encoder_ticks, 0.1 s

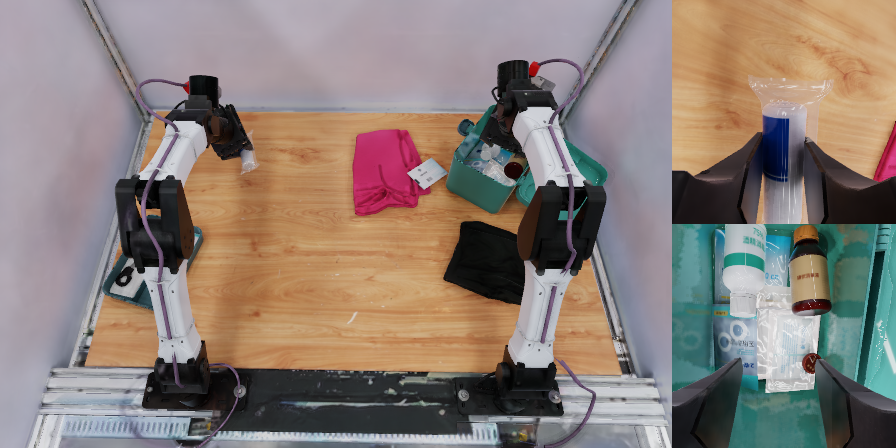R joints 1 124 117 -51 21 27, 518 -346 148, 48 -35 -80, -55 -84 4, 55. L joints 0 123 104 -34 9 -27, 535 258 116, 59 -16 -79, 28 -88 39, 28. Camera -170 18 979, 50 2 -87, 2 -100 -1
2055,3462,3382,1463,2282,2357,55,2044,3442,3232,1662,2151,1739,28

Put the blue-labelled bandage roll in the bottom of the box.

2076,3357,3313,1511,2210,2412,54,2041,3382,3146,1709,2275,1693,0
